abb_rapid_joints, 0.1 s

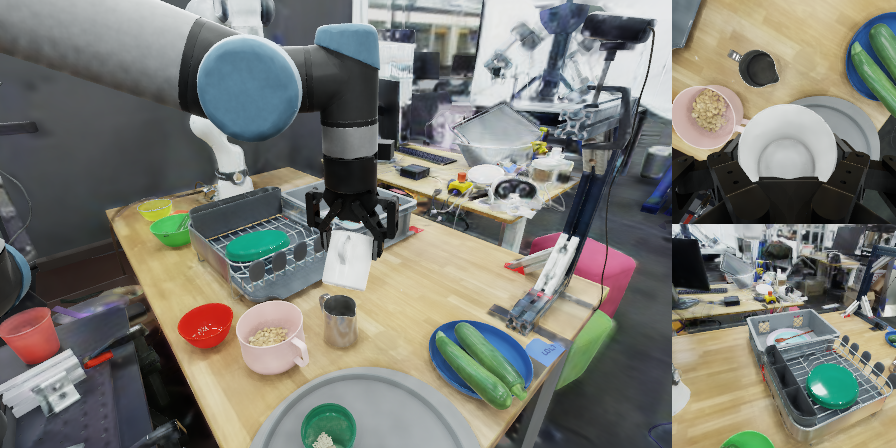R joints -213 -75 97 -112 -89 -62, 560 -195 266, 1 1 -100, 49 -87 -1, 70. Camera 260 -535 532, 56 70 -44, 77 -64 -4
MoveAbsJ [-212.7,-74.7,96.6,-111.9,-89.0,-62.3], vmax, fine, tool0;
g_MoveTo 69.5;

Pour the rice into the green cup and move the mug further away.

MoveAbsJ [-213.8,-76.8,97.3,-117.4,-76.8,-62.7], vmax, fine, tool0;
g_MoveTo 40.2;
